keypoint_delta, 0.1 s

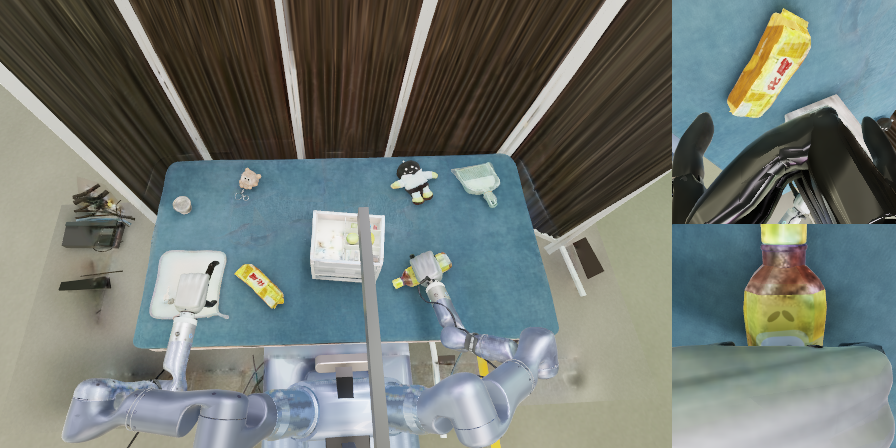R 321 1185 344, 10 99 8, -41 -3 91, 90, tips -15 80 134, -24 155 140, -26 84 88, -42 83 81, -55 84 64. L -336 1050 265, 51 79 33, 8 -43 90, 104, tips 31 70 134, 44 161 135, 36 81 79, 48 81 65, 66 80 60. Camera 1229, 2 92 40, 100 -2 0

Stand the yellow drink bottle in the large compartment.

R499505499502500496498501504t500501500i500499500 Lr500500500
